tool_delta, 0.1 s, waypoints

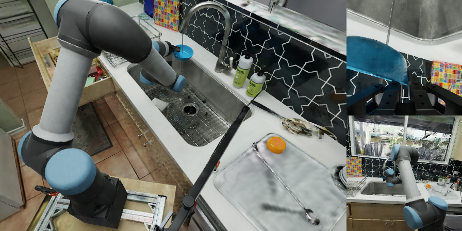R 4 591 975, 38 46 80, -92 11 37, 7. Camera 734, 0 77 64, 100 0 0

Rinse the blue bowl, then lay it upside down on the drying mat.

R522475463509498553494
